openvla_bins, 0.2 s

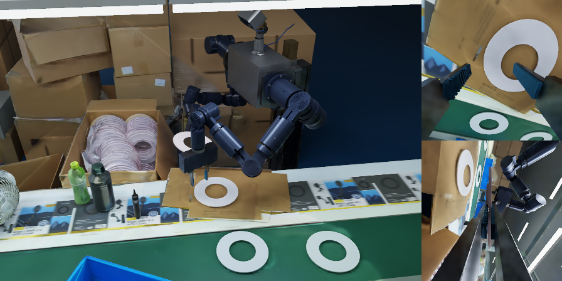R -64 -31 1917, 19 55 -81, 25 -83 -50, 4. L -49 169 1705, 1 82 57, 84 -31 44, 63. Base. Camera 1201, 0 -83 -56

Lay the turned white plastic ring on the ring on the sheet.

127 131 125 135 149 96 0 115 90 122 129 121 124 177 128 128 128
